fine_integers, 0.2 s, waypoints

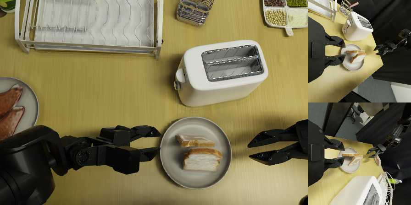R 241 -103 143, -12 83 -55, 93 -9 -35, 26. L 271 142 125, 15 -77 -62, -94 9 -33, 28. Camera 152 211 927, 27 -8 -96, -3 -100 7
24065,-10329,14323,-17649,-13271,-5721,2570,27087,14192,12530,15535,-19908,10860,2801

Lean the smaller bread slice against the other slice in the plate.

done
